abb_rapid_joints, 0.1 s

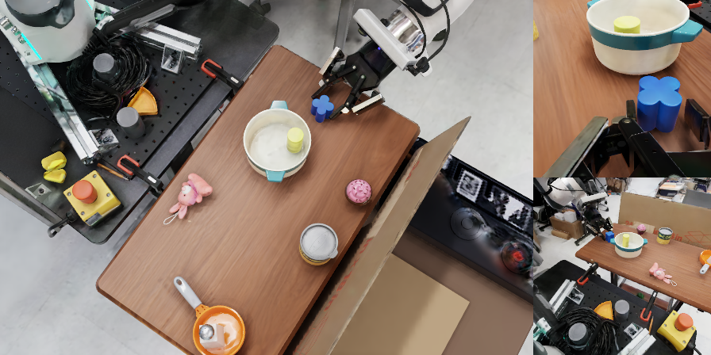R joints 44 70 -10 -60 -27 76 -32, 524 200 20, -23 -87 -43, -96 27 -2, 50. Camera 733 -250 1041, -19 24 -95, 78 62 0
MoveAbsJ [43.7,70.2,-10.1,-59.7,-26.9,76.0,-31.8], vmax, fine, tool0;
g_MoveTo 50.2;

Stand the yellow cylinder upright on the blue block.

MoveAbsJ [43.6,69.6,-10.1,-60.3,-26.8,76.4,-31.7], vmax, fine, tool0;
g_MoveTo 57.9;
